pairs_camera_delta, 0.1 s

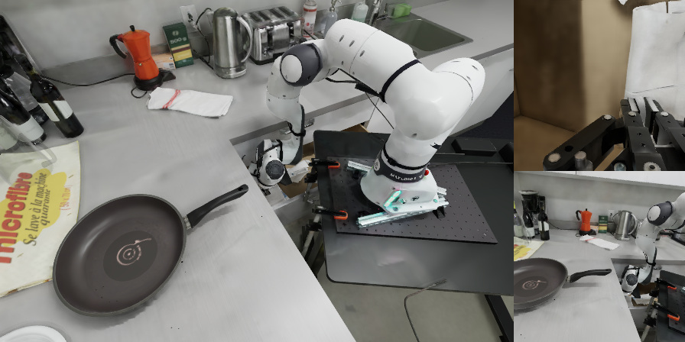R 16 70 1270, -15 22 96, 38 91 -15, 11. Camera 1100, 0 -64 -77

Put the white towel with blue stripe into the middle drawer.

position x=+0 y=-3 z=-1 rotation rx=+0.2 ry=-0.1 rz=-0.5 grip=-11
